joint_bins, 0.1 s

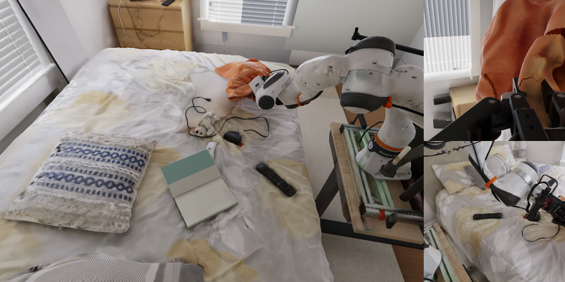R joints 35 54 -59 -120 -62 152 50, 528 -376 187, 2 -93 -36, -3 36 -93, 18. Camera 604 788 962, 12 -66 -74, -98 -18 0

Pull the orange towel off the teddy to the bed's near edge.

126 129 129 126 133 125 128 1
